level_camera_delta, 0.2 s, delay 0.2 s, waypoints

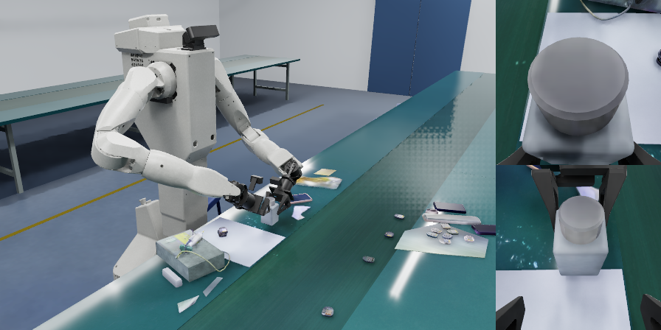R 43 754 1580, 45 60 66, 83 0 -56, 84. L 102 807 1669, -45 57 -68, -84 -1 55, 54. Camera 904, 0 34 94, 100 0 0

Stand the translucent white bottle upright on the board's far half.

R502498500500500500501 L494492490499501500492
